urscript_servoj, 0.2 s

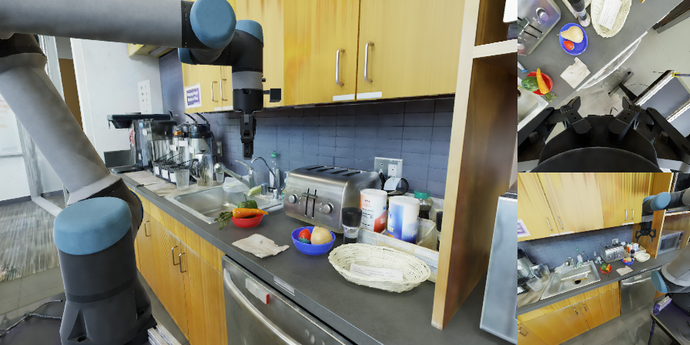R joints -202 -113 115 -91 -90 18, 349 8 330, -2 1 -100, -64 -77 0, 85. Camera -55 -538 416, 61 77 -19, 78 -63 -2
servoj([-3.5201, -1.9680, 2.0141, -1.5922, -1.5648, 0.3182])
rq_move(0)

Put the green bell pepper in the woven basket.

servoj([-3.3178, -1.7029, 1.8885, -1.7404, -1.5652, 0.3178])
